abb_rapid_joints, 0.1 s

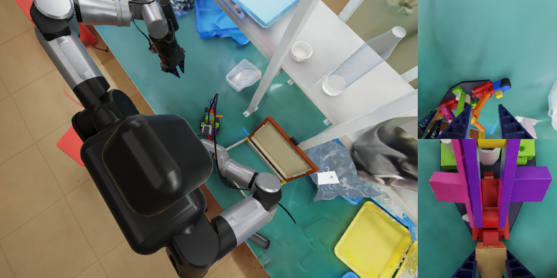R joints -73 -22 98 -112 -31 68 -15, 233 68 36, 29 31 -91, 74 -67 0, 26. L joints -31 111 -38 -112 116 60 -32, 299 371 240, 5 -16 -99, 95 33 0, 28. Camera 118 -109 1044, 13 19 -97, 81 -58 0
T_ROB_R: MoveAbsJ [-72.8,-22.1,97.9,-112.3,-31.2,67.8,-15.3], vmax, fine, tool0;
T_ROB_R: g_MoveTo 25.9;
T_ROB_L: MoveAbsJ [-30.8,111.4,-38.3,-111.8,116.1,59.9,-32.5], vmax, fine, tool0;
T_ROB_L: g_MoveTo 28.4;

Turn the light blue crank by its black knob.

T_ROB_R: g_MoveTo 24.7;
T_ROB_L: g_MoveTo 29.2;
